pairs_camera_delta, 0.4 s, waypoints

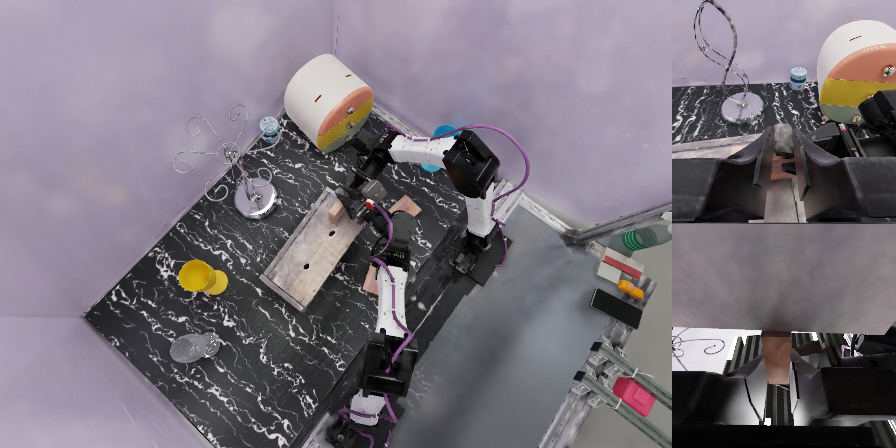R 28 -71 926, -60 79 -16, 80 58 -16, 21. L 20 -80 876, -74 -66 16, 68 -71 19, 22. Camera 1056, 1 -28 -96

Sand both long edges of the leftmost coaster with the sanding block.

R: position x=+0 y=+0 z=+0 grip=-21 | L: position x=+10 y=-6 z=+16 rotation rx=-3.9 ry=+0.7 rz=+6.1 grip=-22
